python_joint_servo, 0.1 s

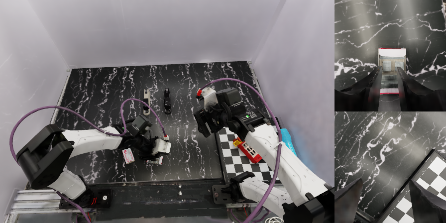R joints 22 59 52 -43 -11 -10, 237 -187 173, 52 39 -76, 59 -81 -1, 64. L joints -47 92 44 -16 33 46, 161 23 29, -16 -63 -76, -98 21 3, 22. Camera -129 -37 835, 55 0 -84, -3 -100 -2
right.servo_j([0.378, 1.031, 0.901, -0.750, -0.184, -0.179])
right.gripper.move(0.064)
left.servo_j([-0.829, 1.612, 0.767, -0.284, 0.573, 0.807])
left.gripper.move(0.022)

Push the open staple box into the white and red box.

left.servo_j([-0.806, 1.524, 0.846, -0.450, 0.582, 0.828])
left.gripper.move(0.021)
